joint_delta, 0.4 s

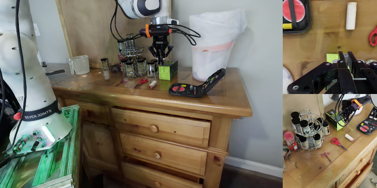R joints 9 12 5 -120 -1 132 -29, 562 138 118, 0 2 -100, -69 72 2, 11. Camera 219 -593 335, 25 86 -44, 94 -33 -10

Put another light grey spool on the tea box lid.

R545632502693467430577489
